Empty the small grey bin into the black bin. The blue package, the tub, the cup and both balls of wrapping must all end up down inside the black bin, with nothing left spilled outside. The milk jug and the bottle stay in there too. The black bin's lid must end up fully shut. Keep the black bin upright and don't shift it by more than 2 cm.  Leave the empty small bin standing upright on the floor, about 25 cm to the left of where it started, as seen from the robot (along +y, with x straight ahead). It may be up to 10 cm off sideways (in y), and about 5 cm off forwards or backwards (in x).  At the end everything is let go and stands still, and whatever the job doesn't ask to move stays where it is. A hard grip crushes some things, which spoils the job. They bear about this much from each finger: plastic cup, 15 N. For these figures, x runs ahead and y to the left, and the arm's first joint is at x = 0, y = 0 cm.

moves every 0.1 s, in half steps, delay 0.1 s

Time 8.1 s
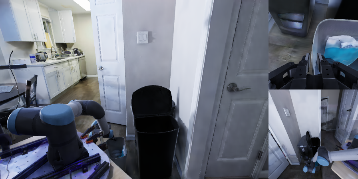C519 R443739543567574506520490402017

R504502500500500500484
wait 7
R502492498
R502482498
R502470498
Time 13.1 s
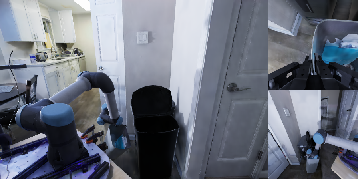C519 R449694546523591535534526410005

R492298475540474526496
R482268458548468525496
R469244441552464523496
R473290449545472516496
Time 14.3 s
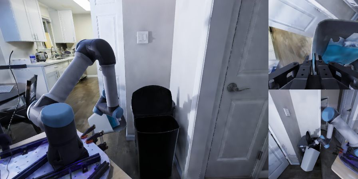C519 R435617523481559579551574456005

R437354420534478497496
R443372426530482497496
R453398441524486496496
R468430459518490498496
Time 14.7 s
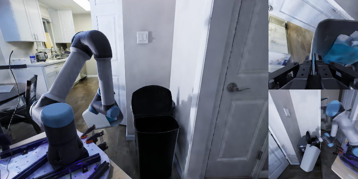C519 R427599513474548584554579472005

R482456476512494497496
R491472487508496499496
R497482494
R498488498
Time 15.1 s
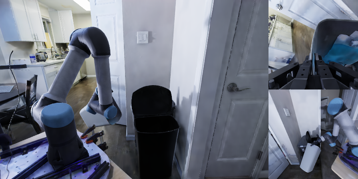C519 R425594510471543585556580478005

R500490500
R500492500
R500494500
hold
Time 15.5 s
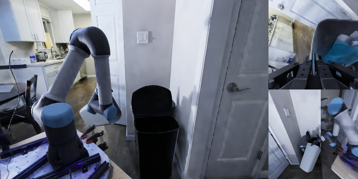C519 R424593509471542586556580479005

hold
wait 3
R508494503502502500496
R525474510510504505496
R554444519521504510496
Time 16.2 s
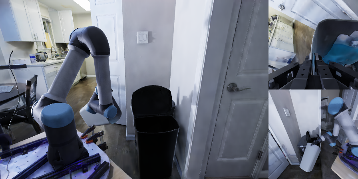C519 R425592509471542586556580480005

R586408522535504515496
R615380517546502518496
R637362499554498519496
R649358472557492515496
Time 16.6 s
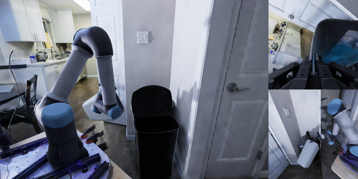C519 R433582512471529591551585490005

R650372440553486509496
R645398411544478500496
R633434386533474493496
R621474371519472486496
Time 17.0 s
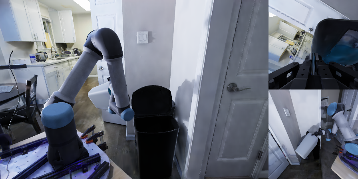C519 R451565507466505594547587512005

R607508363508474481496
R593534370498478480496
R577552385492482481496
R558552413489488485496
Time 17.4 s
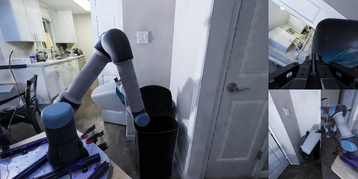C519 R465562491456502590551583524005

R540540441491492491496
R523526466494496495496
R514516483
R507508493
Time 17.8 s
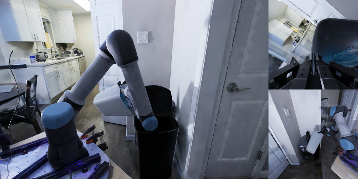C519 R470567483452507588555581523005

R504506496
R504504500
R504504500
hold
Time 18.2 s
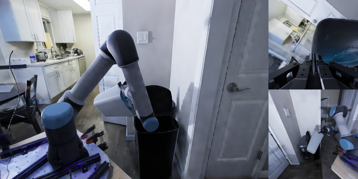C519 R470568482452508587555581523005

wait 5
R502500500
R514502503498498504496
R529506507497496510496
R549512511494494518496
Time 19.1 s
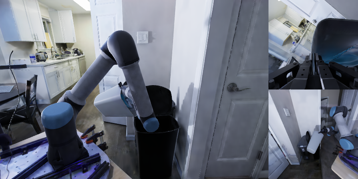C519 R471568482452508587554581523005

R571520515494492526496
R591526519491488533496
R608532524490486539496
R624538528488484545496
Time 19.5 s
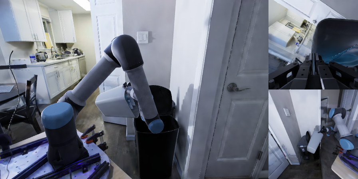C519 R479570484449505586545587522005

R636544529487482551496
R646548532489480555496
R654554532488480559496
R658558533490480563496
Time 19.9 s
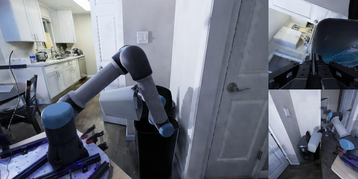C519 R496575487443498582525595519005

R660562533490480565496
R660564533492480566496
R658568533494480566496
R654568532494480564496
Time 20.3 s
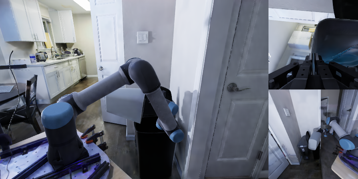C519 R515582491439486578497599516005

R646570532496482564496
R636570529496484560496
R624568526497486558496
R612564523499488552496
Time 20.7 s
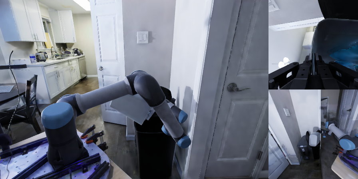C519 R532590494439473574473596513005

R597558519500488546496
R581550518500490540496
R563542514501492532496
R545530510500494522496
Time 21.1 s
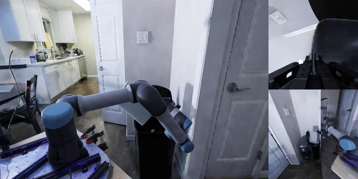C519 R547598497443460572451587510005

R528520507501496514496
R514512503501498508496
R504506502
hold
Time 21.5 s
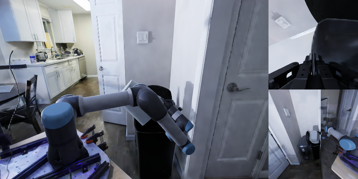C519 R551601498445456571445583509005

hold
hold
hold
hold
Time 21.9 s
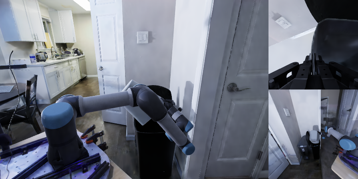C519 R551601498445455571444583509005

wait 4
R498498500
R488496501498502498496
R472490501498504496496
R453482504499508492496
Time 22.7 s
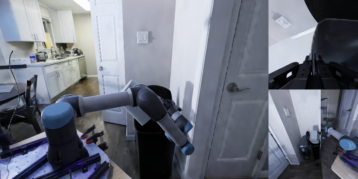C519 R550601498445455570444582509005

R431470506497510488496
R407460505498514484496
R385452503498516482496
R363442499496518480496
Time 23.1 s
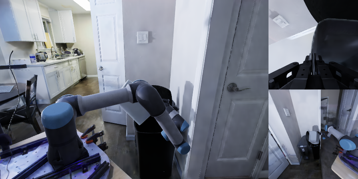C519 R543600499446457573447584511005

R344434495496518478496
R326428490496518478496
R313424484496518476496
R305420480496518476496
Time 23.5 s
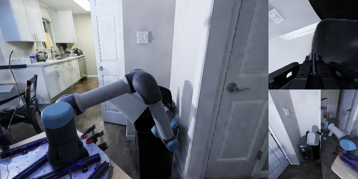C519 R525593498449463577455588513005

R303420476496518476496
R308420472494516475496
R320426471496514478496
R340432471496512480496
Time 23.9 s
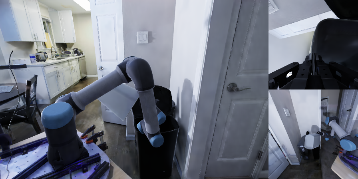C519 R501585496451469582464592514005

R368444476498510484496
R403456481497508488496
R439470488499504492496
R465480493499502494496
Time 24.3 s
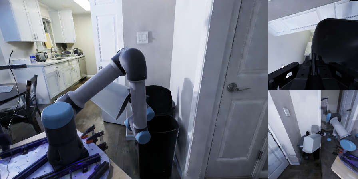C519 R484578492453473584471595514005

R482488498
R492492499
R498494500
R500494500
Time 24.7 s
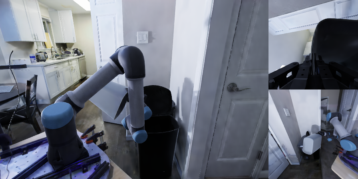C519 R481577492453474584472595514005

R500494500
R502496500
hold
hold
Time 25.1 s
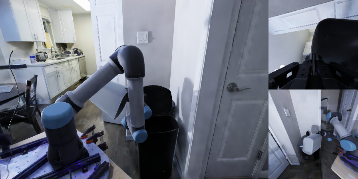C519 R481576492453475584473595514005

R499508506500502498496
R492530525499502492496
R479564552496502482496
R460606587493500467496
R438654621488498453496
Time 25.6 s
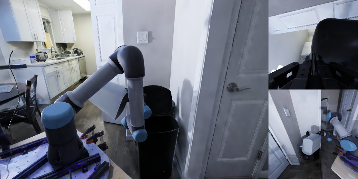C519 R481577493453476585475596514005

R412702648488496439496
R424670621491496449496
R401702635490492439496
R374736643491488427496
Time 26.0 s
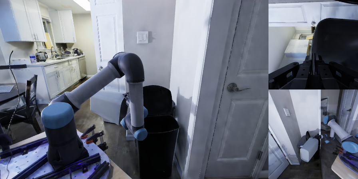C519 R472598510448492585498600509005

R393696615494490439496
R362734624495484425496
R391678588497486443496
R358720597497480429496
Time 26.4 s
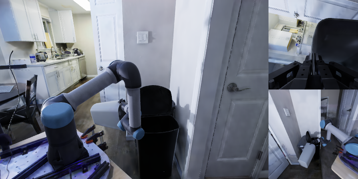C519 R461619524445507583522597506005

R387670570497484445496
R348720576499476428496
R380672555499480444496
R342720558503472426496
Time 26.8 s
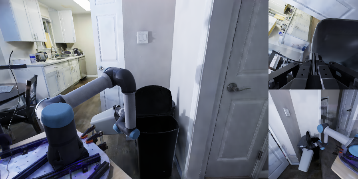C519 R444645536443525579550586508005

R376672541503478444496
R338716537505468426496
R373668522503474442496
R340708515507466426496
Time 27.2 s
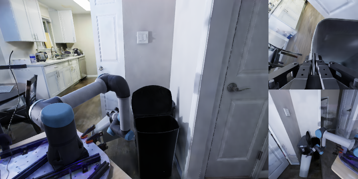C519 R427667542445540573570570515005

R375660506505472444496
R346696498509464430496
R327718484509456421496
R357680481508464434496
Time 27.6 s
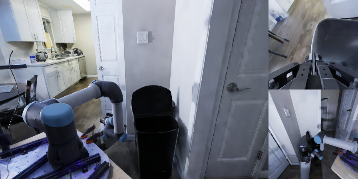C519 R411689544448553567584548527005

R347690466511458427496
R348686454511456427496
R351686444513454425496
R361672437513454429496
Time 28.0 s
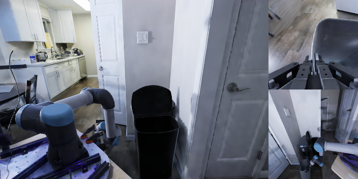C519 R392711542455565562588520543005

R385646439512460439496
R414608450508470455496
R445572463505480470496
R468544475502488482496
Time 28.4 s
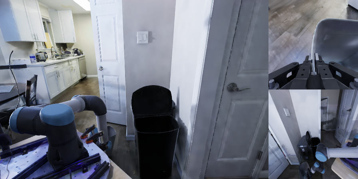C519 R378728536463572558582495557005

R484528482501494490496
R491518487
R495514489
R497512490
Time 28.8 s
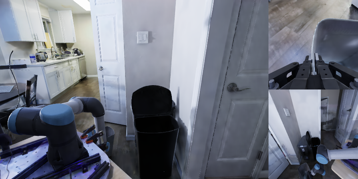C519 R375731534465574558579490560005

R497510492
R499506494
R498504496
R500500500
